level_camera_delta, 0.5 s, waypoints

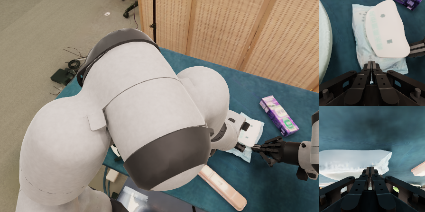R 365 763 312, -59 69 42, -58 -1 -81, 1. L 277 771 341, 44 86 26, 73 -18 -66, 1. Camera 823, 0 83 55, 100 0 0

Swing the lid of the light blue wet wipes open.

R484468518500495500499 L497529492498500504499
